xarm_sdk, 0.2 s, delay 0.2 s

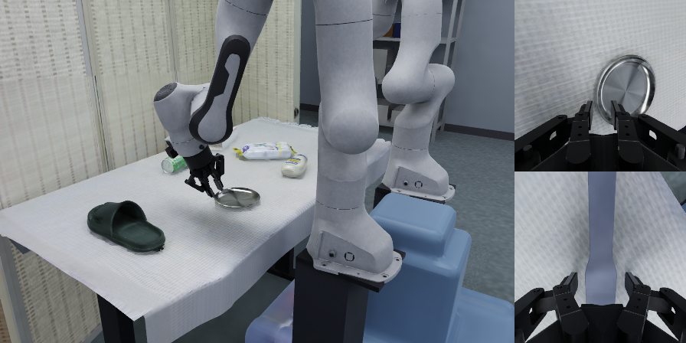R 314 -460 33, 0 0 -100, -81 59 0, 60. L 387 251 69, -8 -41 -91, -18 -89 42, 24. Camera -375 1088 573, 55 -75 -37, -81 -59 0
right.set_servo_cartesian([314.2, -460.3, 32.6, -179.9, 0.2, -125.9])
right.set_gripper_position(599)
left.set_servo_cartesian([387.1, 250.7, 69.0, 155.0, -0.2, -11.2])
left.set_gripper_position(244)

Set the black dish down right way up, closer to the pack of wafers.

right.set_servo_cartesian([313.9, -459.3, 66.0, -179.9, 0.3, -125.9])
right.set_gripper_position(596)
left.set_servo_cartesian([387.1, 250.8, 69.1, 155.0, -0.2, -11.3])
